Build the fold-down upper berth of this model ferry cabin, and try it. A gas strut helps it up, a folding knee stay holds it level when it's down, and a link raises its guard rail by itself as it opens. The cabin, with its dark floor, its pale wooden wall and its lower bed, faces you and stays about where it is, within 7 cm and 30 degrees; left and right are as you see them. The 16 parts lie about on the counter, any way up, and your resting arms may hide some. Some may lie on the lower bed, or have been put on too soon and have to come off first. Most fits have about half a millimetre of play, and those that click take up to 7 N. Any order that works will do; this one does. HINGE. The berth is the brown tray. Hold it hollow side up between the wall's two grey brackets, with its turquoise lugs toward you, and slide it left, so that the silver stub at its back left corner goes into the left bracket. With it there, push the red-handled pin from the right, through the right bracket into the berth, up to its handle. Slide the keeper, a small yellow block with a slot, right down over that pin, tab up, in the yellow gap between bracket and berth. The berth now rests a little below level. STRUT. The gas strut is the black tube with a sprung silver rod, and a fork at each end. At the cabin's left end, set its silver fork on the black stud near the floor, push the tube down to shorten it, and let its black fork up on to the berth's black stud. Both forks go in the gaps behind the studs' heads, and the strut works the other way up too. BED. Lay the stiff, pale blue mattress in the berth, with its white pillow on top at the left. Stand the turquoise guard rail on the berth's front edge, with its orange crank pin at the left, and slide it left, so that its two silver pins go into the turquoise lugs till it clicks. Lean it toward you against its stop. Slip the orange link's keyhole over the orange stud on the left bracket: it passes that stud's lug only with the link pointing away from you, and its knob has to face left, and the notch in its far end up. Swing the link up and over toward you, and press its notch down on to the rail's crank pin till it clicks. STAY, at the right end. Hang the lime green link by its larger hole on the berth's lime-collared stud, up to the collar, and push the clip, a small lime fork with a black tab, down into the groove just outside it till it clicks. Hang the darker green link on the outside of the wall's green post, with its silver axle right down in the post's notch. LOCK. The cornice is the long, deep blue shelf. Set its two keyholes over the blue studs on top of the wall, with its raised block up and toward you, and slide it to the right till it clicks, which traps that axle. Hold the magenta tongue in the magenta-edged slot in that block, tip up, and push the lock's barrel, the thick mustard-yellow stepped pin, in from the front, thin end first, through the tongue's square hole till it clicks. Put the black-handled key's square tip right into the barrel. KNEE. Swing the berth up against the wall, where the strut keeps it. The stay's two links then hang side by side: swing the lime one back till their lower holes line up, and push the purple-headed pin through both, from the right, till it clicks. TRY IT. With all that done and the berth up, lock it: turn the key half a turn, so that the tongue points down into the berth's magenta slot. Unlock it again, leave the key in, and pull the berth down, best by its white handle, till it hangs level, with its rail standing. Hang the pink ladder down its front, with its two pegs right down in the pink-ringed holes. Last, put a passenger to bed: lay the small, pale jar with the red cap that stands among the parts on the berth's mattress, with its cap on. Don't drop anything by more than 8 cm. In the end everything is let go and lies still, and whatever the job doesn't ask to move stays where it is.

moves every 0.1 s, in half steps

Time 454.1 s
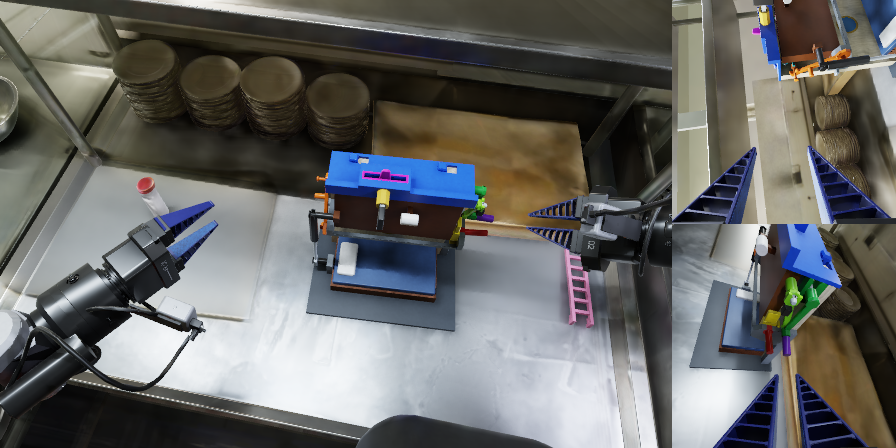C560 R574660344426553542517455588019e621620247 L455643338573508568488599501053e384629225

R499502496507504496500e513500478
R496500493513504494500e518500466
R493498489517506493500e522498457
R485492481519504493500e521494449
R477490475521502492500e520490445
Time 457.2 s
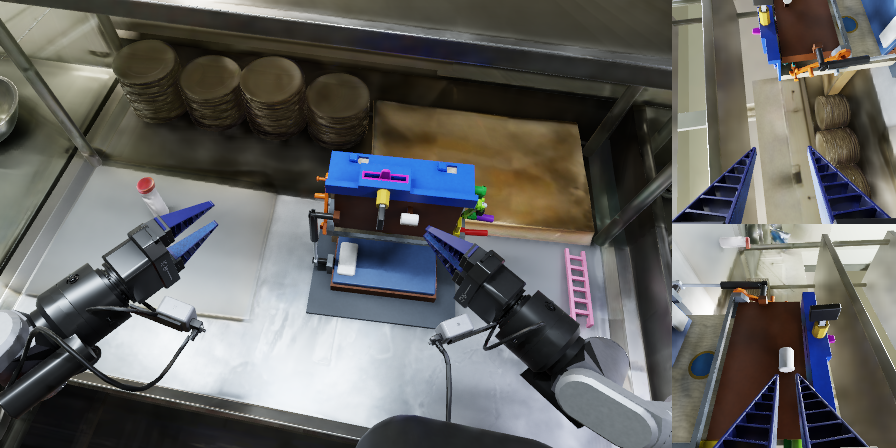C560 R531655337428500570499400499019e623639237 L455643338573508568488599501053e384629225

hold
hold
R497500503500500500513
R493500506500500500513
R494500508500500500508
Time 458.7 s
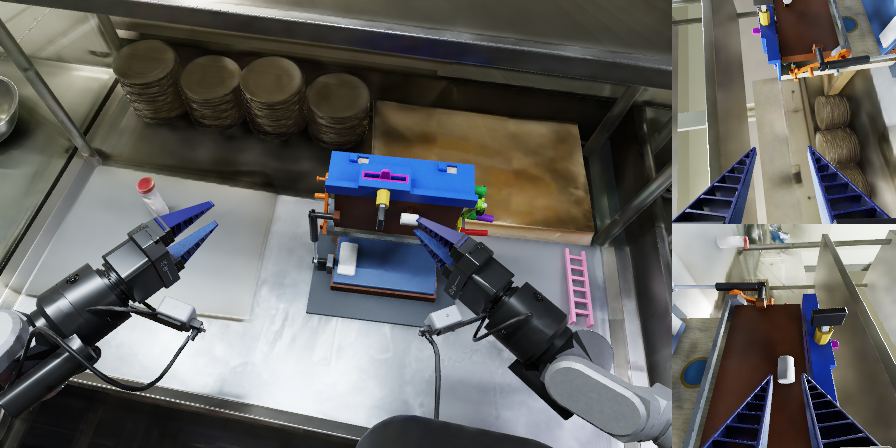C560 R528655340428500569499400499031e621640241 L455643338573508568488599501053e384629225

R498502507
R500502506
R500500506
R500500506
R497500505
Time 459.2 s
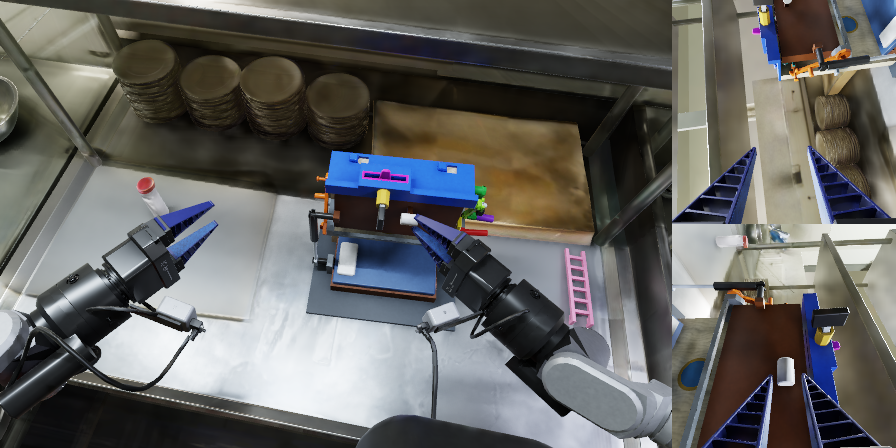C560 R527655341428500569499400499031e621640243 L455643338573508568488599501053e384629225

R497502505
R498500507
R500502506
R500502506
R498502507
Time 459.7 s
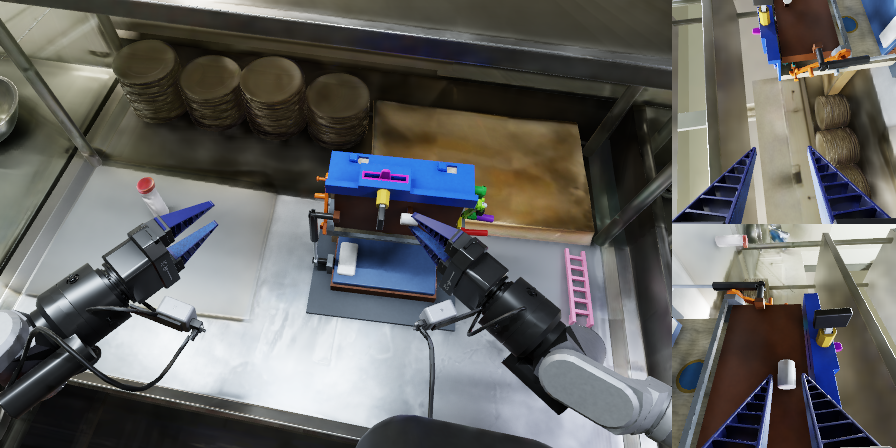C560 R526655342428500569499400499031e620641244 L455643338573508568488599501053e384629225

R499500504
R501500502500500500469
R502500501500500500469
R502500501500500500482
R503500503500500500484
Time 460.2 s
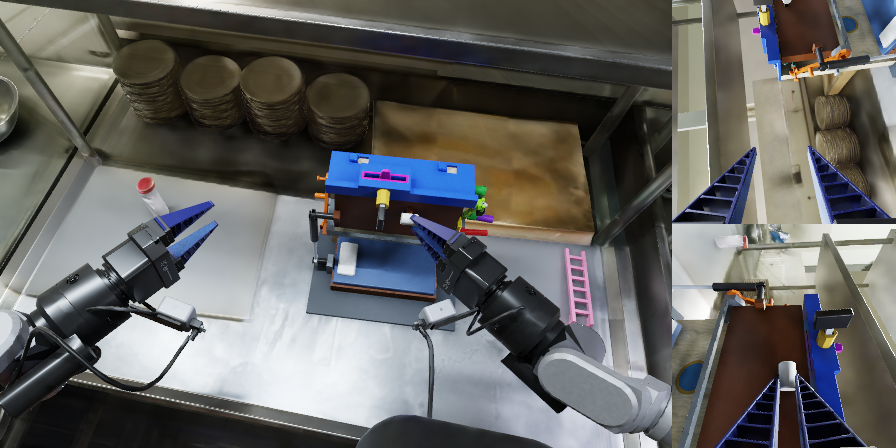C560 R526655342428500569499400500018e620641244 L455643338573508568488599501053e384629225

R501500502500500500484
R501500502500502500484
hold
hold
hold
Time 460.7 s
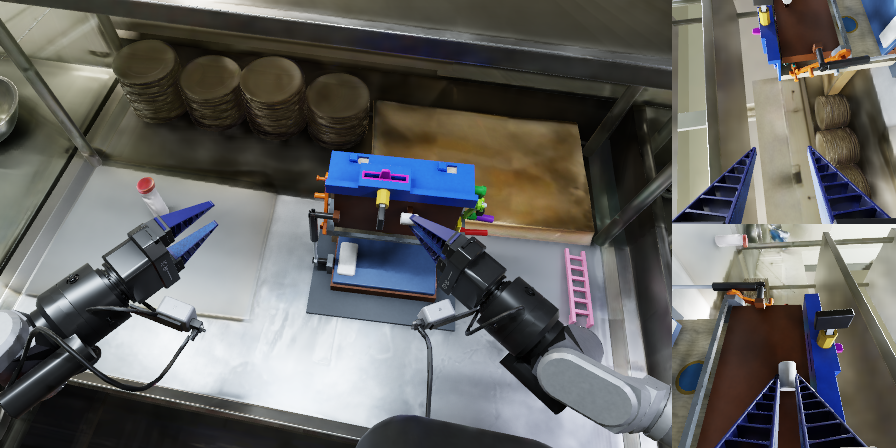C560 R526655343428500570499400500018e620640244 L455643338573508568488599501053e384629225

hold
R502506491
R499512482
R498512478
R498516478
R498520476
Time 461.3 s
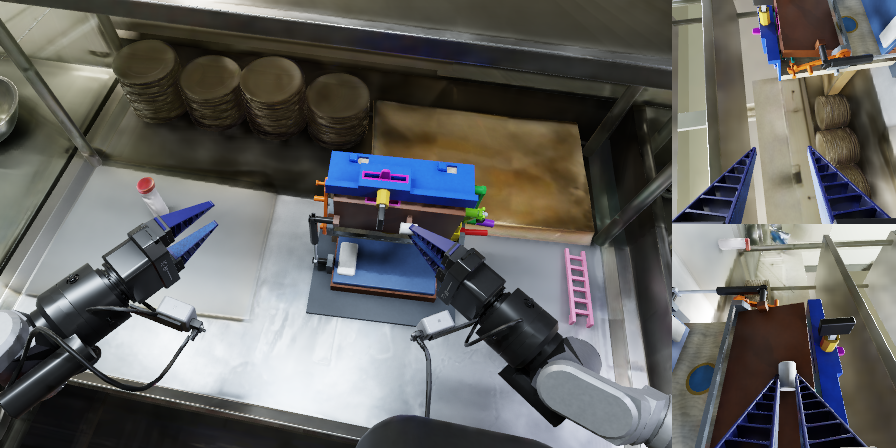C560 R526658339428500570499400499018e621641242 L455643338573508568488599501053e384629225

R499518480
R497520482
R497522482
R498520484
R498524484506498498490
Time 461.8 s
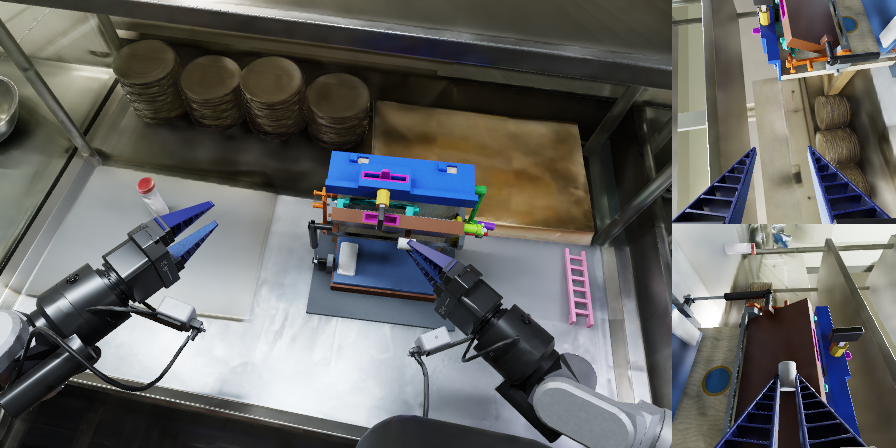C560 R525662334428499570499400498018e621644240 L455643338573508568488599501053e384629225

R498528484514498498490
R501526487510500499490
R502524491510502499490
R500526492512500499490
R500530492508500498490
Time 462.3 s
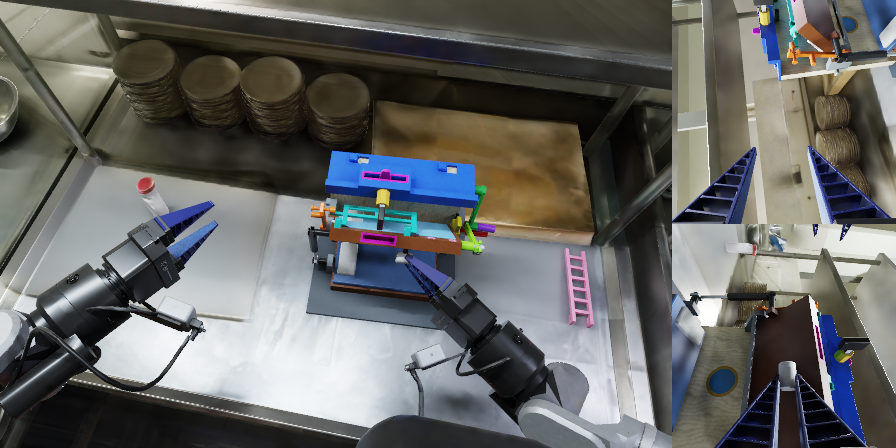C560 R525667332428492569498401486018e619651238 L455643338573508568488599501053e384629225

R500528494510500497490
R501530496514500496490
R501530496510500497490
R501530498508500498490
R502528499510500499490
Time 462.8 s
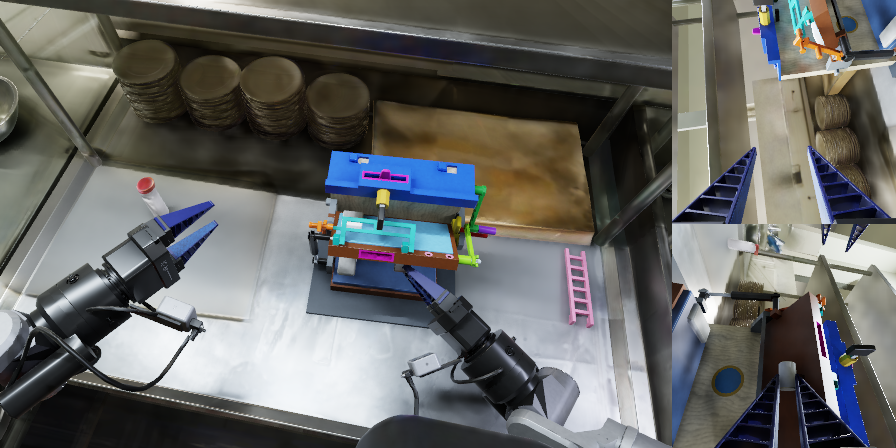C560 R524673330428485568496403475018e616655239 L455643338573508568488599501053e384629225

R501530502510500497490
R501520502
R501518496494500500514
R502520491486500502506
R499518490488500501500
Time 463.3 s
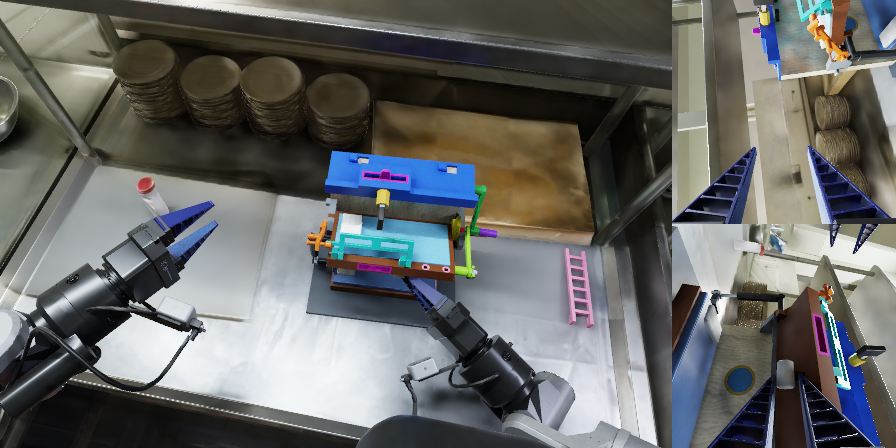C560 R525678330428487568496403477025e615657239 L455643338573508568488599501053e384629225

R497508488492500500500
R497508488490500501500
R496508486490498503500
R497504490494498502500
R499506496492500500500
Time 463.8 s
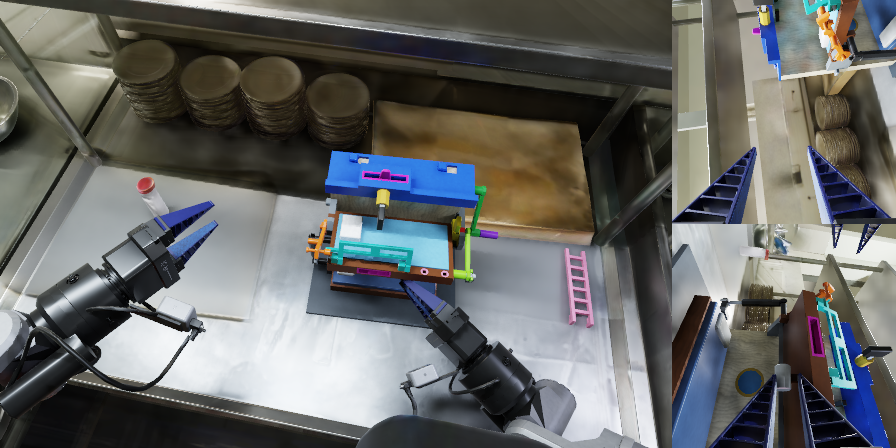C560 R524680328428491569497401484024e616656237 L455643338573508568488599501053e384629225

R500508500492500500500
R498506501492498502500
R500508500492498502500
R501508502
R501508502494500502500
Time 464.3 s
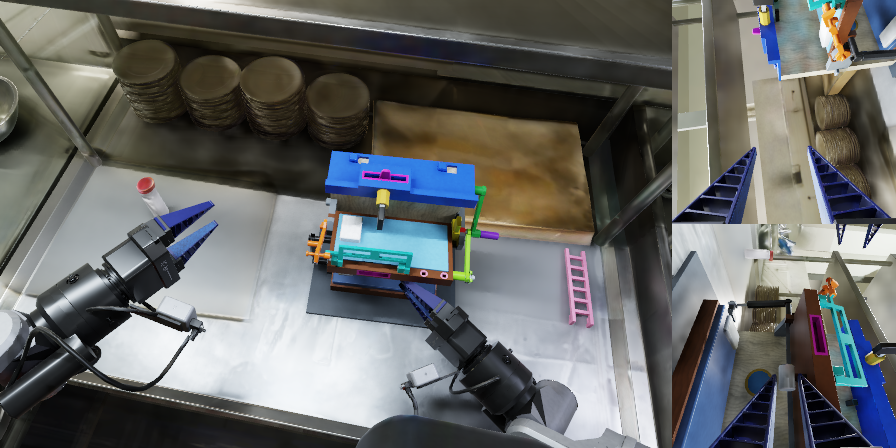C560 R525682328428495569498401490024e617656237 L455643338573508568488599501053e384629225

R501506502
R498504501496500501500
R498502501496500499500
R498502499496500501500
R498502499496498501500
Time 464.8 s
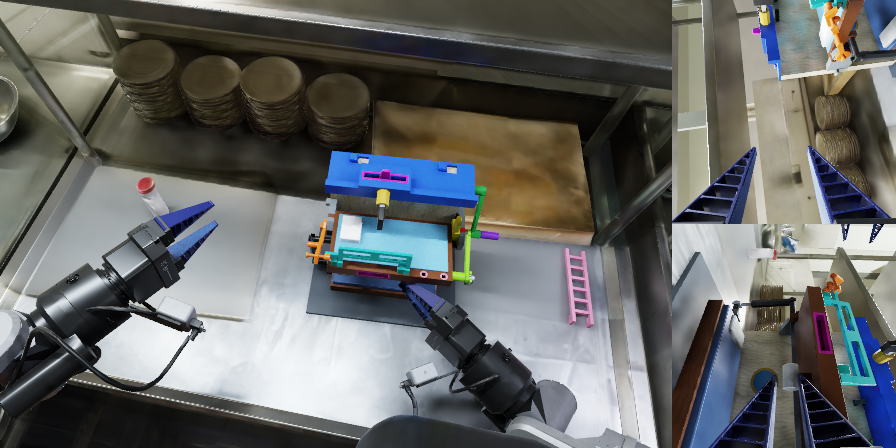C560 R525683329428497570498400494024e617656237 L455643338573508568488599501053e384629225

R500506500
R500506500496500501500
R501506502494500502500
R498504501
R498502501496500501500
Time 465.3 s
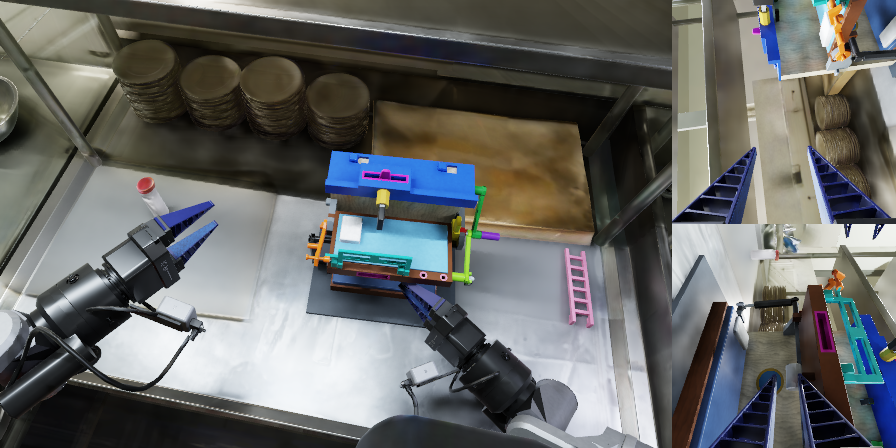C560 R525684329428499570499400497024e617656237 L455643338573508568488599501053e384629225

R500504500
R498502499496498501500
hold
hold
hold
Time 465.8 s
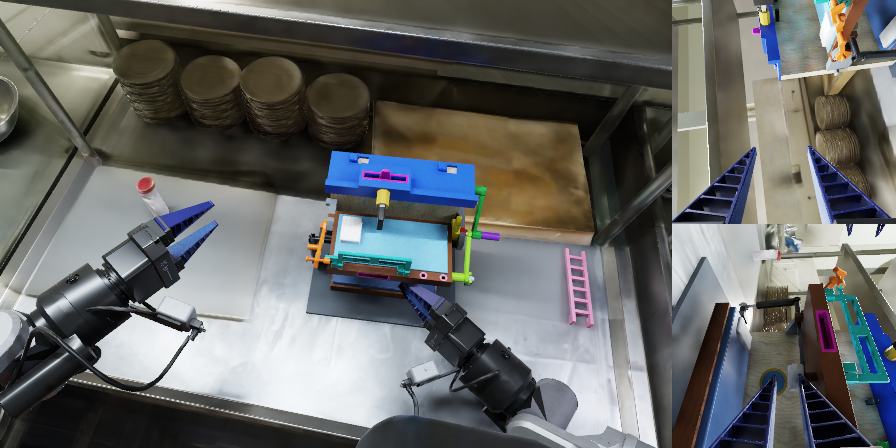C560 R525685329428500569499400499024e617656237 L455643338573508568488599501053e384629225

hold
hold
hold
hold
hold
R514500474e513492480
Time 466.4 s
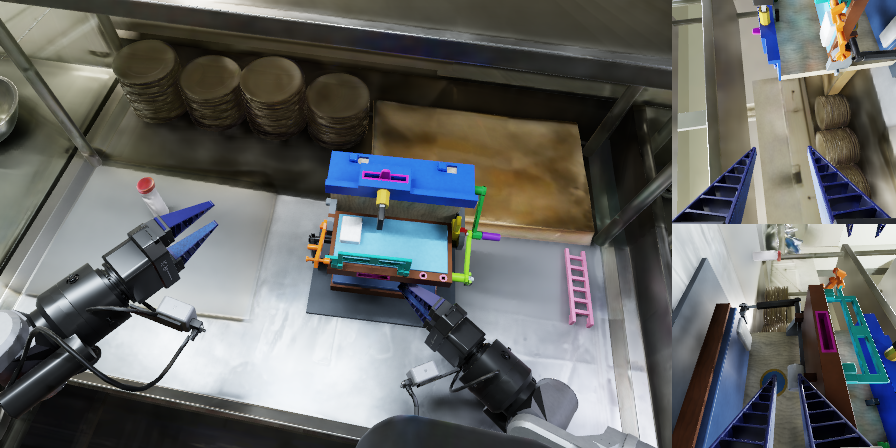C560 R524685329428500569499400499024e617655237 L455643338573508568488599501053e384629225

R537500422e535472443
R541502406e537464436
R519504447e518480466
R503500487
hold
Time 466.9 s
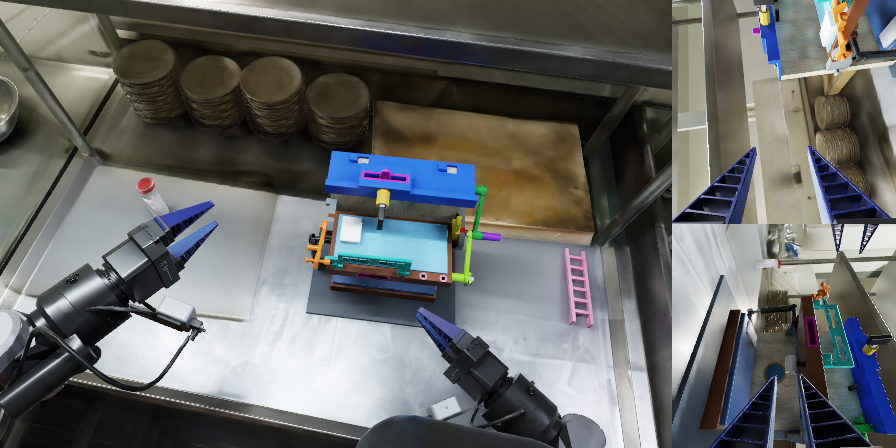C560 R531684316428500569499400499024e623650228 L455643338573508568488599501053e384629225

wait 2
R501502502498502501500e499502498
R508504506495504503500e500500500
R516506512489506507500e501494504
R527510522482510511500e503490505
R535510530477512516500e504486507
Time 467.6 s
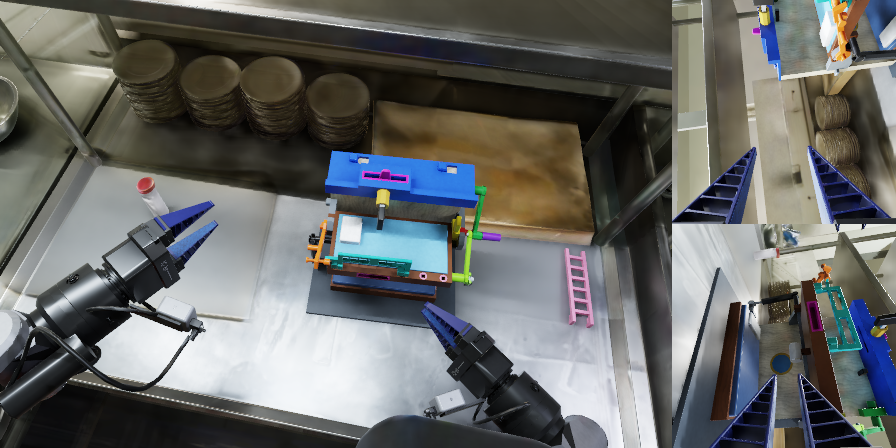C560 R535686319432502573507401510024e623649228 L455643338573508568488599501053e384629225

R542514534474516519500e505482509
R554518539472520520500e505478511
R561520542469522523500e507476511
R570522544467524525500e506474509
R578522543466528528500e506472509
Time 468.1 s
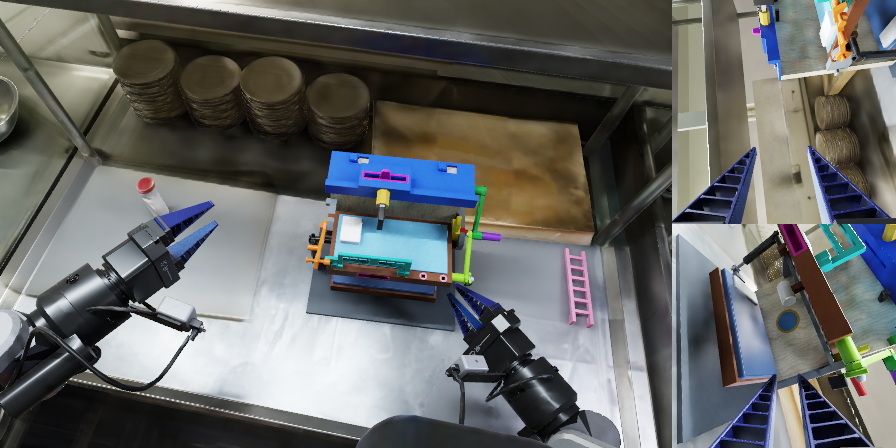C560 R548690328444509582530410531024e624644231 L455643338573508568488599501053e384629225

R584524542466532528500e506470509
R589524538467534532500e505468509
R594524535468536534500e505468509
R597524530469538531500e506468507
R598522526471540532500e503468505
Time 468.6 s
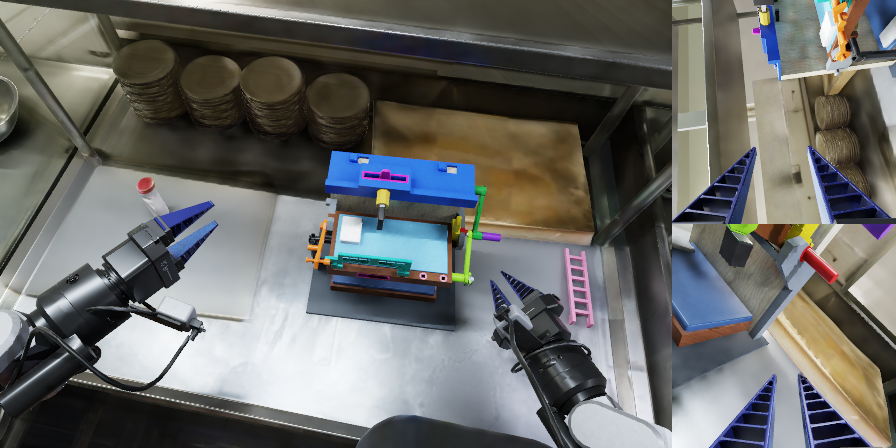C560 R571696337467523592567437540024e626636233 L455643338573508568488599501053e384629225

R600520517474542534500e503470503
R598520511476544533500e503470503
R595518506478544533500e502472501
R589516501482542532500e502472499
R584512496483540529500e502474499
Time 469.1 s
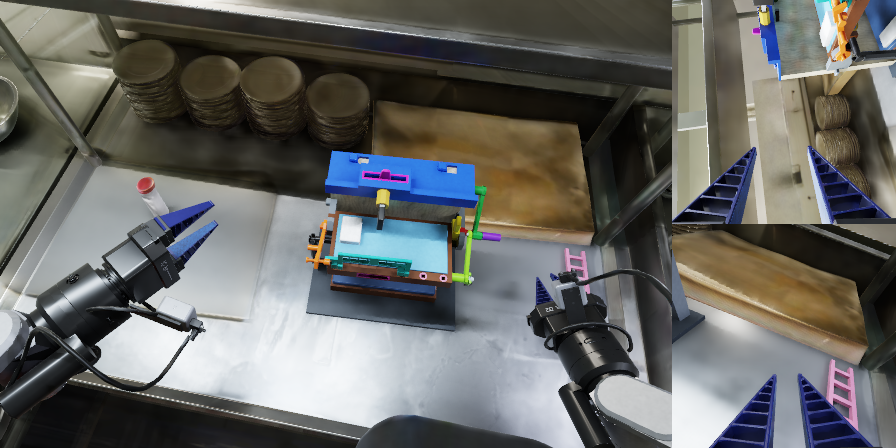C560 R597702339497539592595474515024e627628233 L455643338573508568488599501053e384629225

R576512490484538527500e501476498
R568508490488536526500e501478498
R559508488492532523500e501482498
R551506489493528519500e501484498
R540506487493522514500e499488498
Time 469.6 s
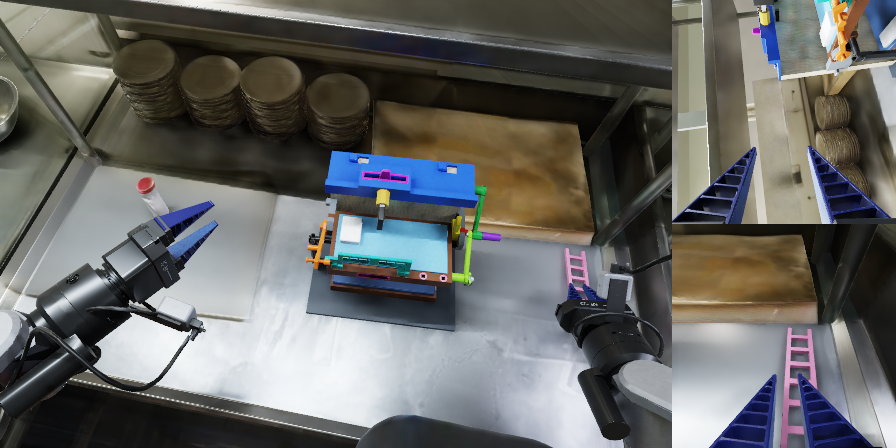C560 R612704336513549586599496487024e627623233 L455643338573508568488599501053e384629225

R529502492496516509500e500490500
R517502495497510505500e500494500
R508502498e500498500
R506500498
R504500499
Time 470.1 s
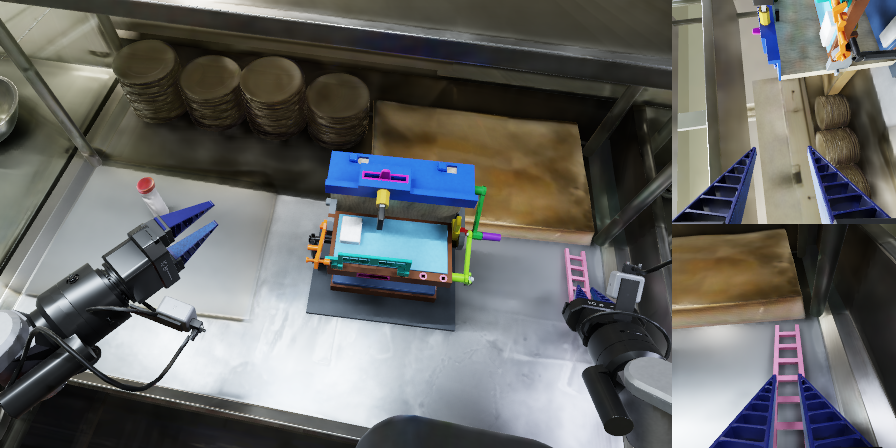C560 R615705335516551585598499481024e627622233 L455643338573508568488599501053e384629225

hold
hold
hold
R503508503500500500537
R503512505500500500537
R502516506500500500524
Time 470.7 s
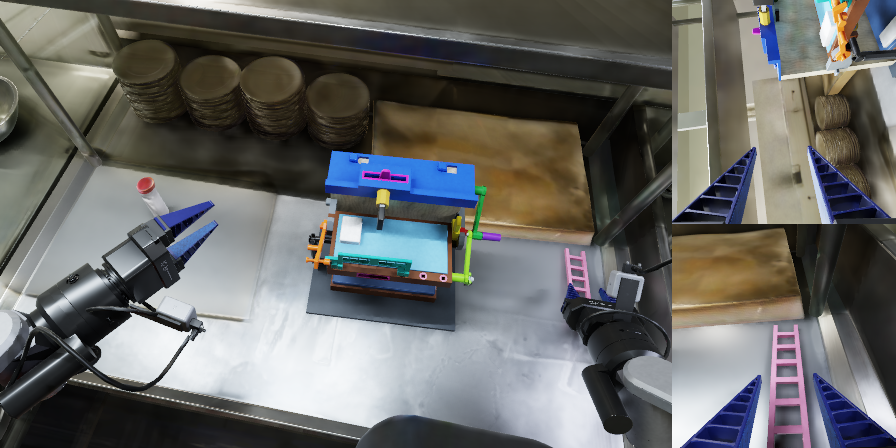C560 R615706336517550585598499481057e627623233 L455643338573508568488599501053e384629225

R501510504500500500506
R501510502
R501510504
R499510504
R499510504
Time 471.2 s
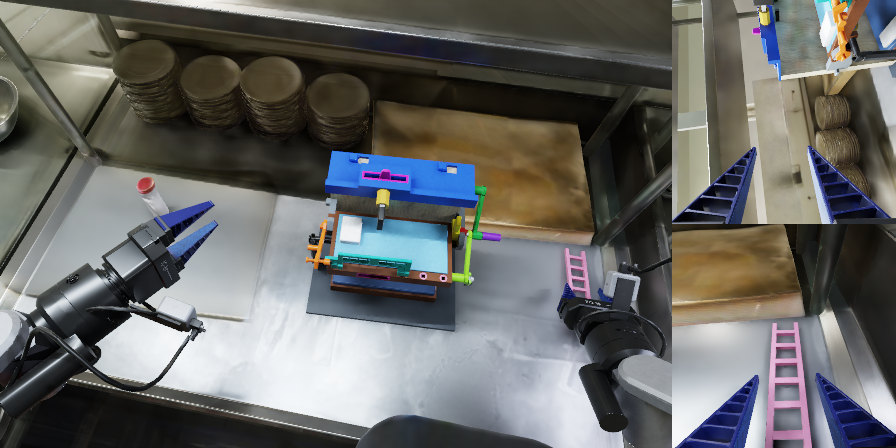C560 R616708337517551585598499481059e626625235 L455643338573508568488599501053e384629225

R499508502
R501508502
R501506504
R501506504
R499506502
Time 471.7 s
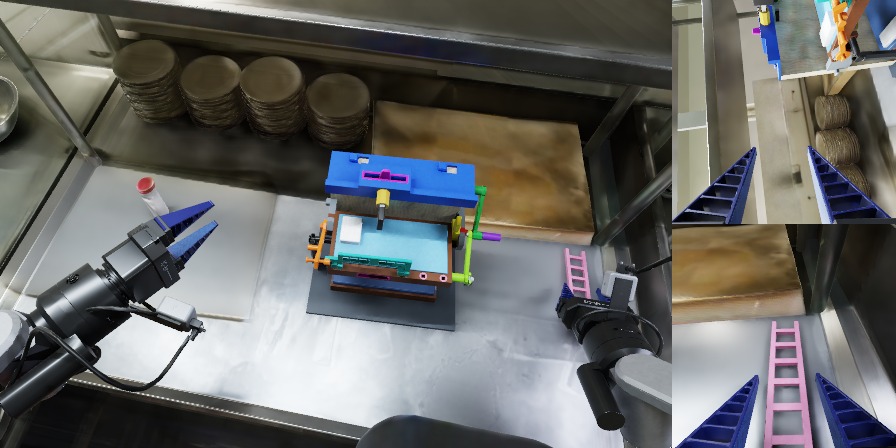C560 R616710338517551585598499481059e626626236 L455643338573508568488599501053e384629225

R499506502
R501506502
R501504504
R499504502
R499504502
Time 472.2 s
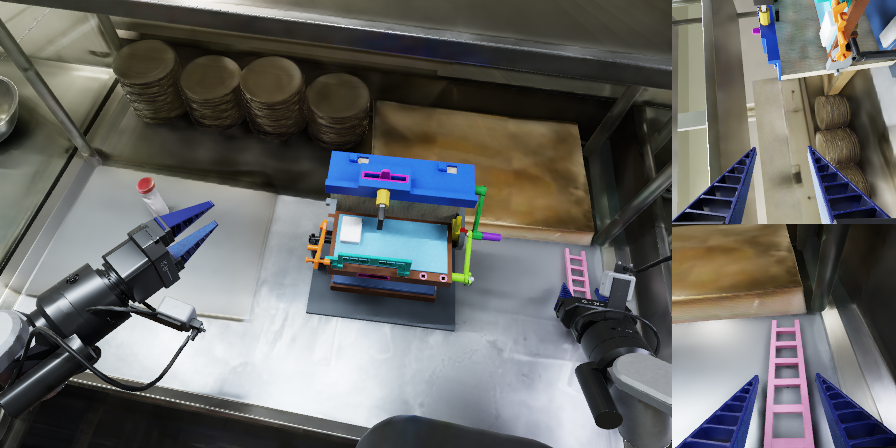C560 R616711338517551585598499481059e626627236 L455643338573508568488599501053e384629225

R501504502
R501504502
R499504502
R499506502
R499506502
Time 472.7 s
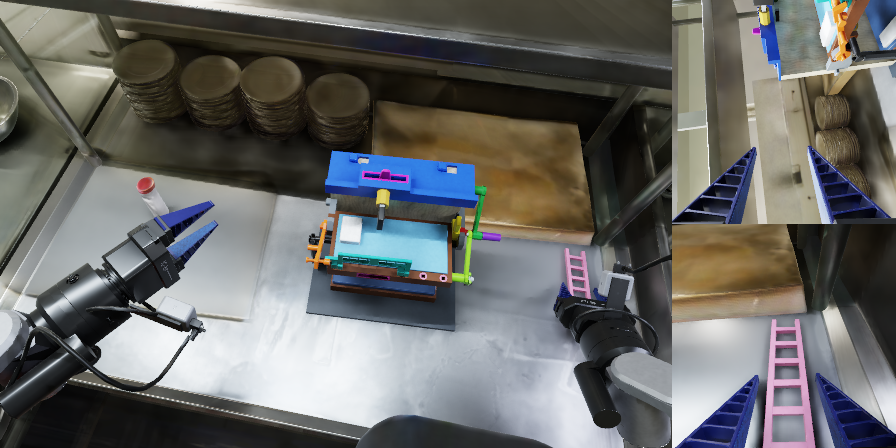C560 R616712339517551585598499481060e626628237 L455643338573508568488599501053e384629225

R501506502
hold
R500502500500500500460
R498500501500500500460
R498500501500500500460
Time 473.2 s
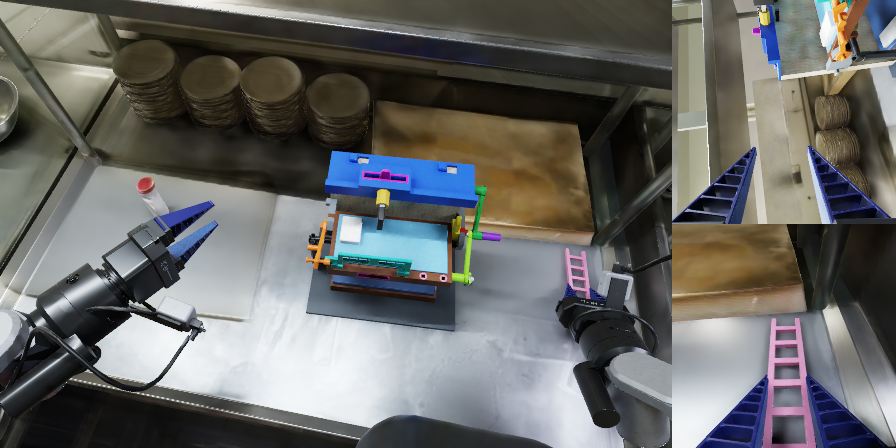C560 R616712339517551585598499481038e625628237 L455643338573508568488599501053e384629225

R498500501500500500464
R498500501500500500464
R500500500500500500464
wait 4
L481494505502500499500e501506498
L433488514504502499500e502526493
L393496518502500501500e506544490
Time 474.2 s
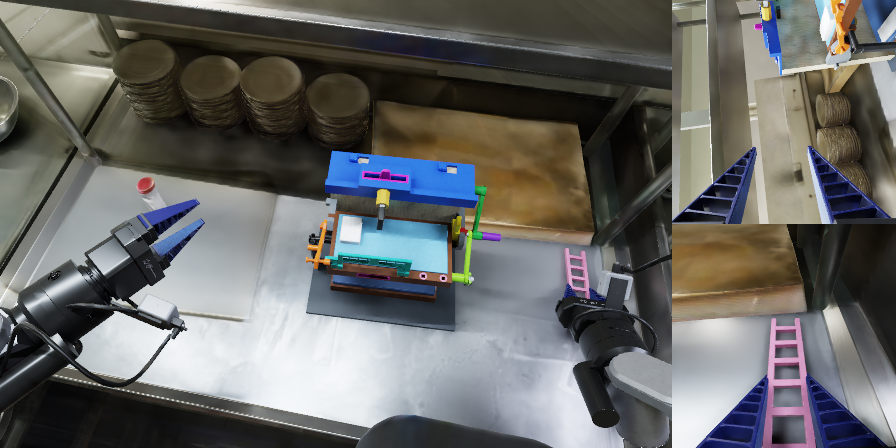C560 R616712339517550585598499481038e625628237 L450642338574507567488599502053e384631224

L403508516498496501500e506538492
L453504509e503518497
L488498503
hold
hold
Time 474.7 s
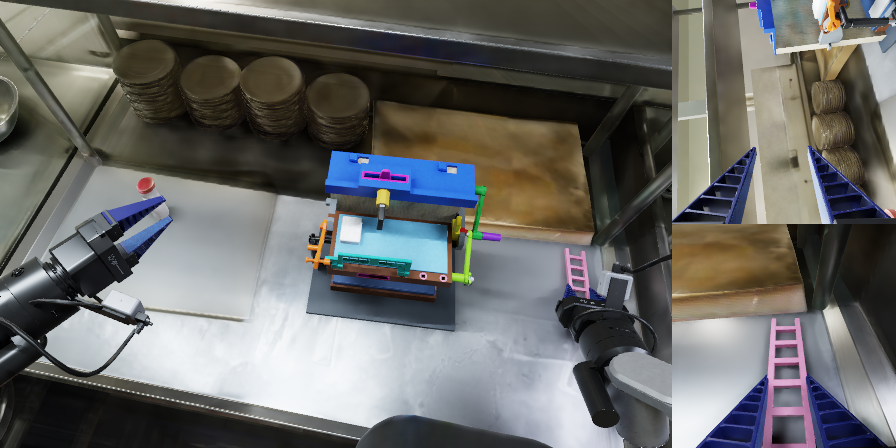C560 R616712339517550585598499481038e626628236 L438643340573508568488599501053e385636223

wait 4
R498496499499496498490e501496496
R488482493500482494490e507482486
R475466484500466485490e513464470
R466456466496454478490e513450455
R453452446495442472490e513440441
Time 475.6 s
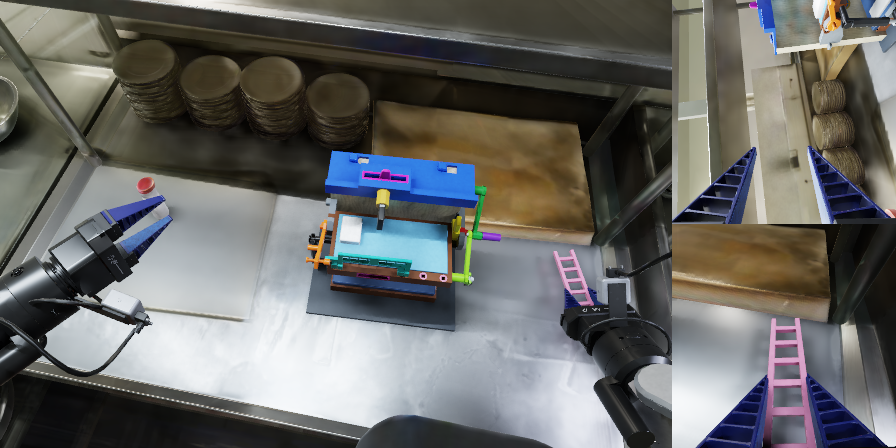C560 R610705334499551586598486510038e627620229 L438643340573508568488599501053e385636224

R447452425494436469490e509436431
R443462403491434467490e503434425
R443470387491434467490e495438421
R447482380490438470490e489446420
R456490381488444472490e485454427
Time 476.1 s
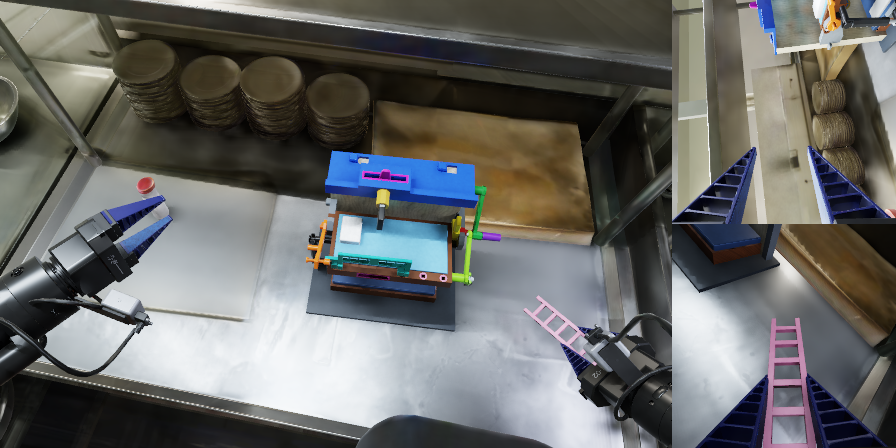C560 R597698307468563571567463564038e627605210 L438643340573508568488599501053e385636224

R465494393489454476490e483464436
R475496415493466483490e485474450
R482498449495480491490e492488469
R493498481498494499490e497496488
R497498497
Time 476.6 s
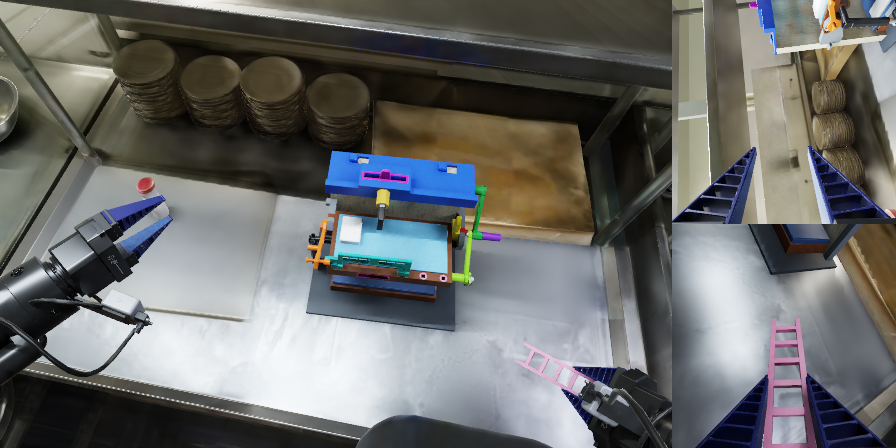C560 R592697292461570560547460578038e625600201 L438643340573508568488599501053e385636224

hold
hold
hold
R483496507502492499490e502502508
R430484519505468497490e507510527
R366466525511438493490e513520555
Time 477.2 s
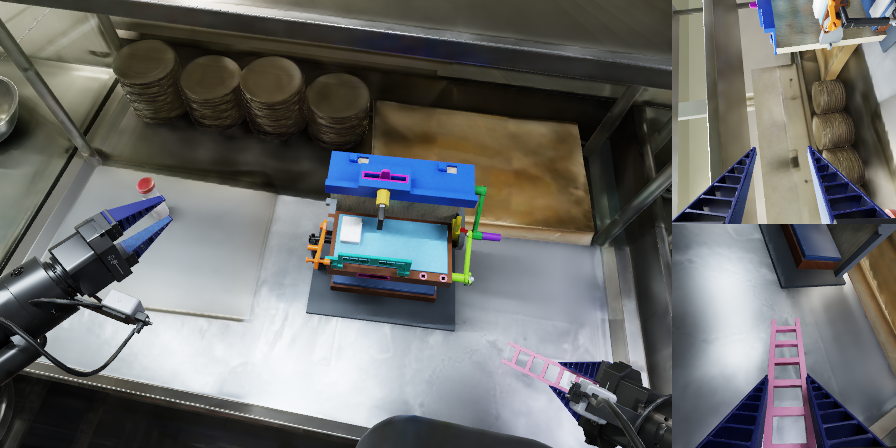C560 R582695294453570554533457584038e625601206 L438643340573508568488599501053e385636224

R323450520517412487490e514526577
R311442507523398477490e509528597
R324440499531394467490e498524610
R349438499541400458490e485516616
R378434508548410456490e474510611
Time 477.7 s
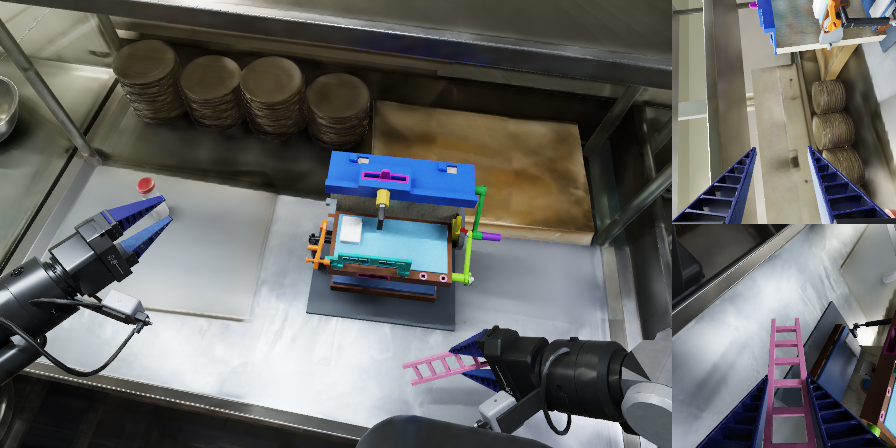C560 R541682295441578521445442561038e625607230 L438643340573508568488599501053e385636224

R399432519551424457490e467504600
R421432529550444464490e463500585
R439438527543462476490e468496560
R463458516527478486490e480496534
R485482504511492495490e492498515
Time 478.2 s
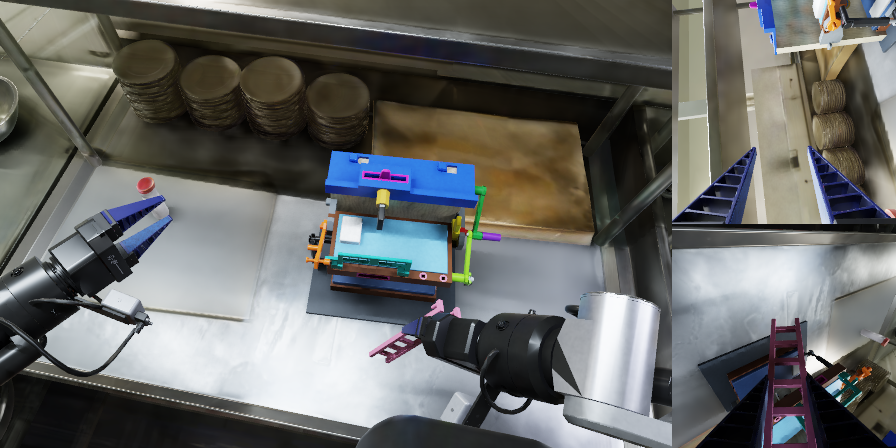C560 R526669301452583528417447515038e618607247 L438643340573508568488599501053e385636224

R496496499
hold
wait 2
R502508506501498496490e494504510
R512528522502498483490e482512532
R524552545504498468490e465522557
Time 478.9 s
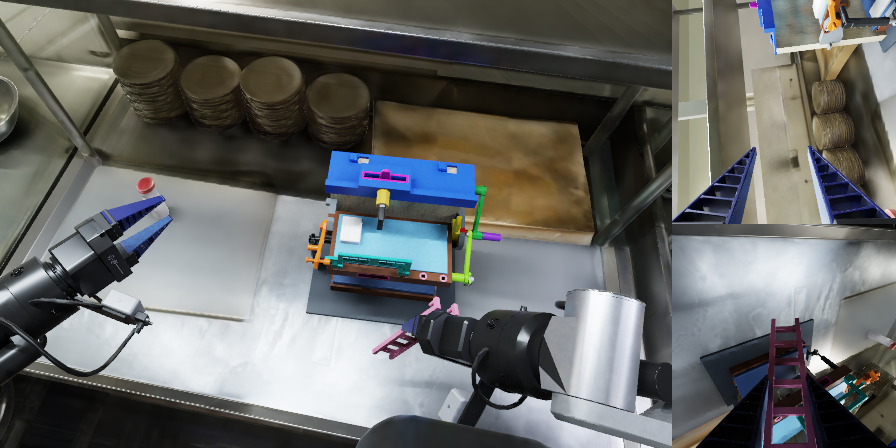C560 R527672304460587530412455512038e615609252 L438643340573508568488599501053e385636224

R533564562507500457490e449530574
R538564571511502449490e436536579
R536554571515502448490e429538575
R527538563515504455490e430534562
R519524549514504465490e440528545
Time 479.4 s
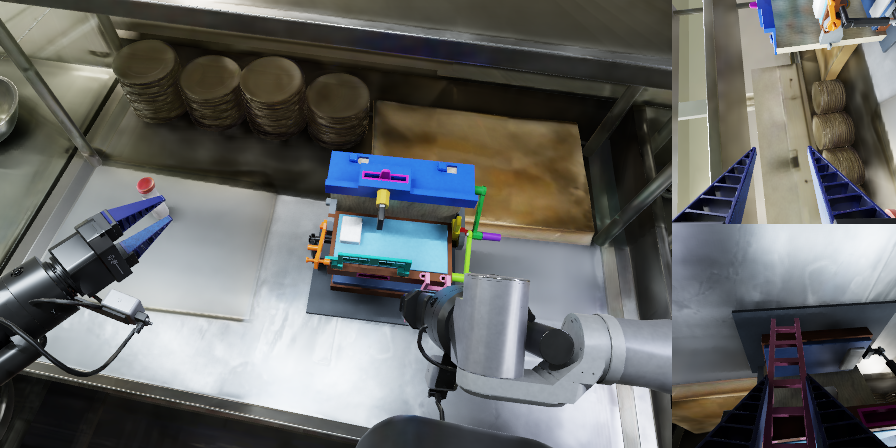C560 R536685321499591541401494510038e600617270 L438643340573508568488599501053e385636224

R510512530509504479490e462518527
R505506511502502491490e482508511
R503502503
hold
hold
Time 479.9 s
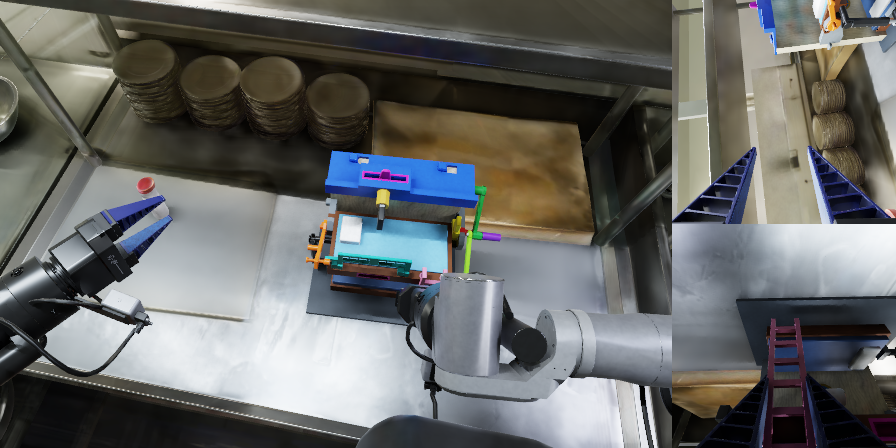C560 R536686323505590543401500511038e596619273 L438643340573508568488599501053e385636224

hold
R502502501
R502504499
R500506500502502501490
R500504500e496462499
Re496460499
R502496501
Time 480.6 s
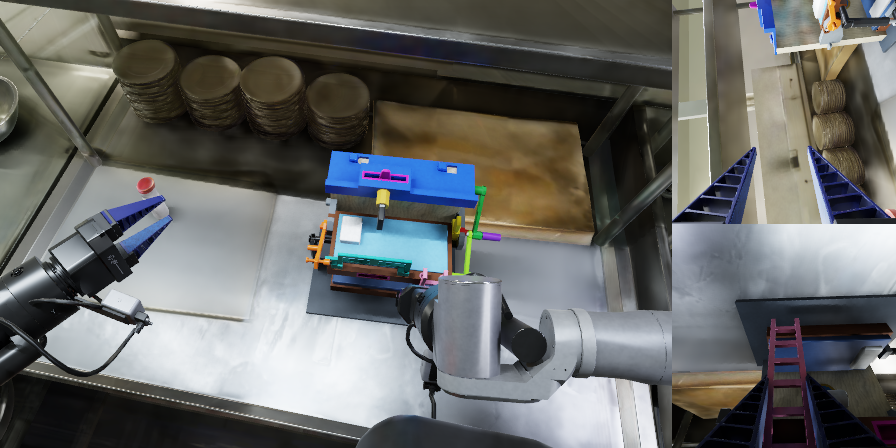C560 R537687324505590544401500512038e596615272 L438643340573508568488599501053e385636224

hold
hold
hold
hold
Re494478500
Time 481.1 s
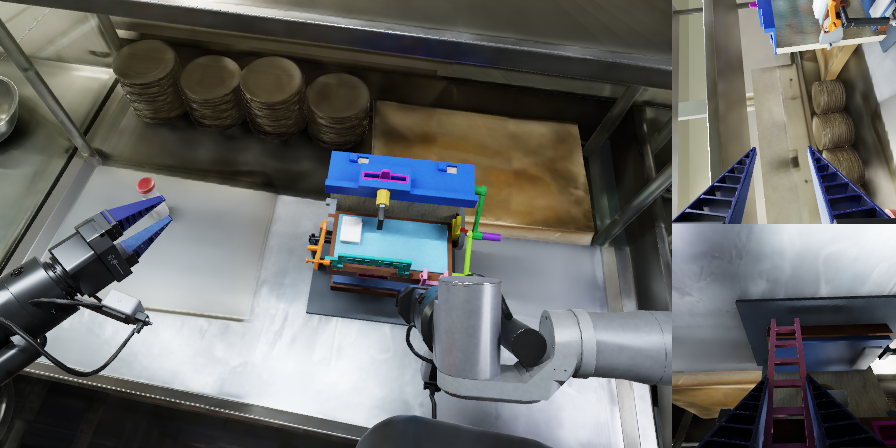C560 R536687323505590544401500512038e595615272 L438643340573508568488599501053e385636224

Re494478500
hold
hold
hold
hold
R500502500
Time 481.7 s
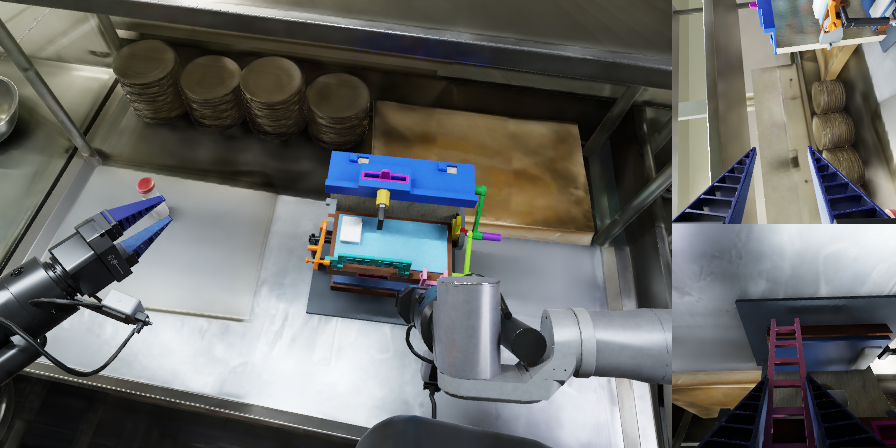C560 R537687324505590544401500512038e595612272 L438643340573508568488599501053e385636224

R500504500
R500506500e491472498
R500506500e487464499
R503502503
R502504499
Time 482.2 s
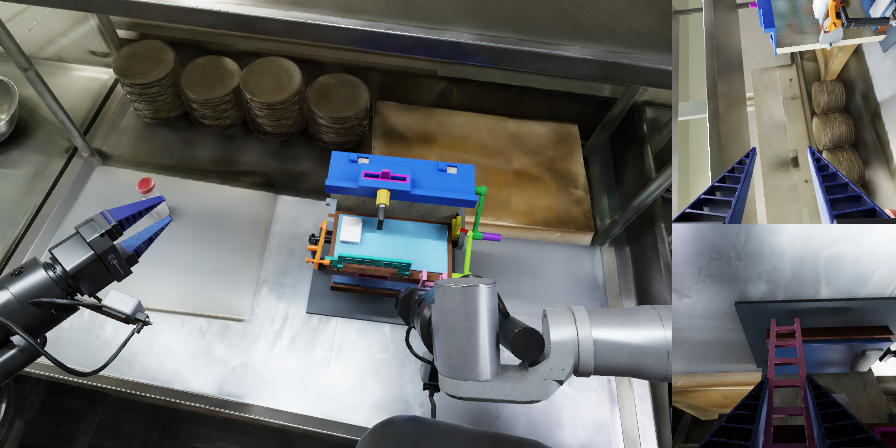C560 R537688323505590544401500512038e594608272 L438643340573508568488599501053e385636224

R500504500
R500506500e489476499
R498506501e487472499
hold
hold
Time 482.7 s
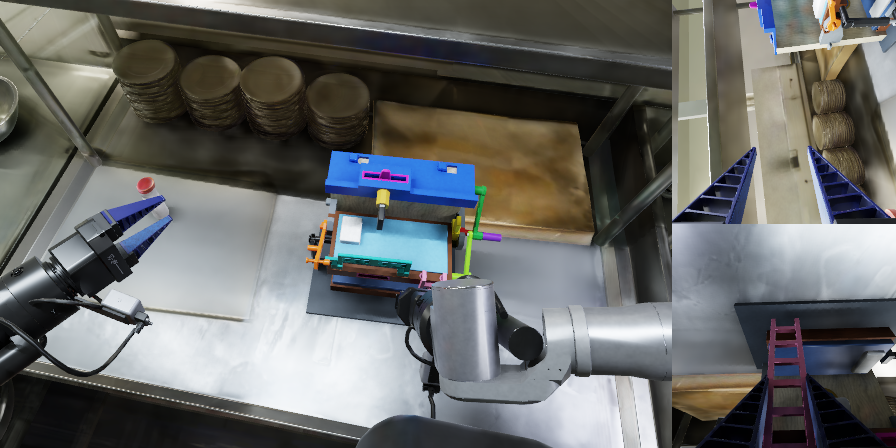C560 R537689323505590544401500512038e592604272 L438643340573508568488599501053e385636224

hold
hold
R500504500
R500504500
R500504500
R499506498e492486500
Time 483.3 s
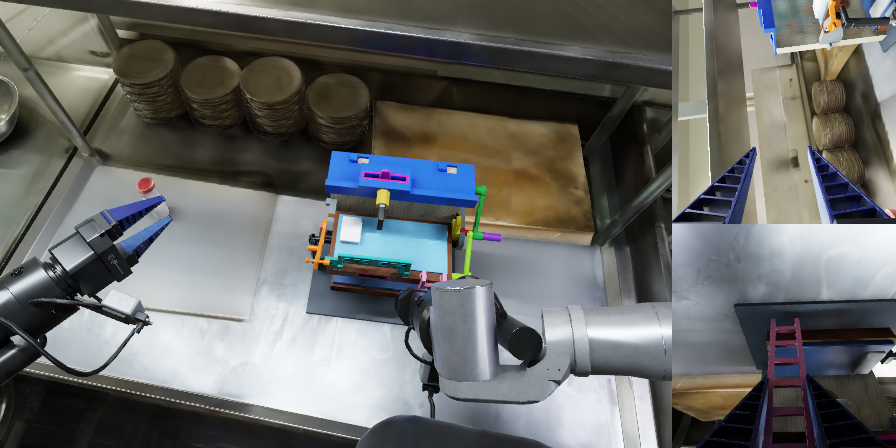C560 R537689323505590544401500512038e592604272 L438643340573508568488599501053e385636224

R499506498e492486500
R502504499498500499490
R501504498
R499504498
R499504498
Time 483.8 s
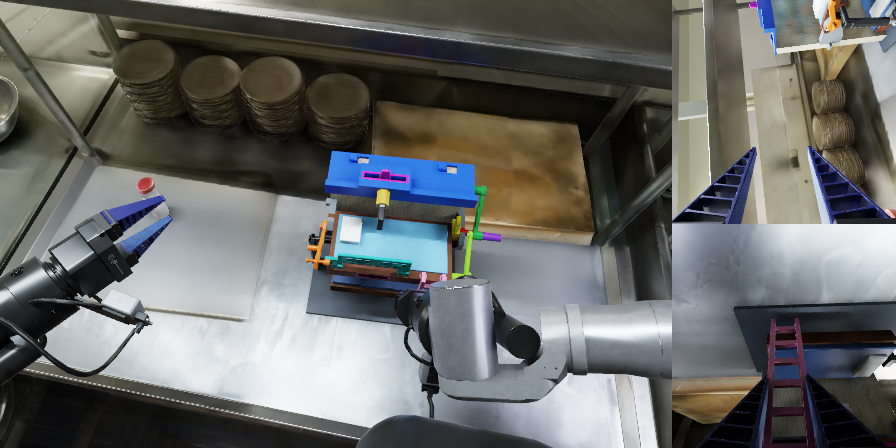C560 R537690323505590543401500512038e591603272 L438643340573508568488599501053e385636224

R500504500
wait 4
R499502498500500500514
R499502498500500500509
R500500500500498500507
hold
